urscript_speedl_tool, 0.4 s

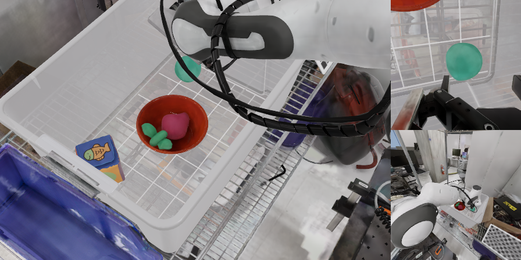R -17 733 726, -20 95 24, -76 -30 57, 83. Camera 840, 0 83 56, 100 0 0

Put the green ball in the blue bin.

speedl(in_tool([0.001, -0.001, 0.001, 0.01, 0.00, 0.00]), a=5)
rq_move(17)
